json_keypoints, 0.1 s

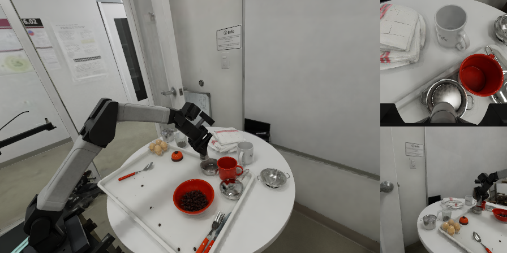R 578 -69 131, 56 -24 -80, -44 -90 -4, 37. Camera 135 -518 575, 59 68 -44, 69 -70 -15
{"arm": {"points": [511.3, -40.8, 226.6, 590.7, -43.5, 132.3, 565.6, -94.5, 129.8]}}

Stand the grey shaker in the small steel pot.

{"arm": {"points": [506.9, -42.3, 211.2, 571.9, -65.5, 112.5, 562.5, -83.2, 112.5]}}
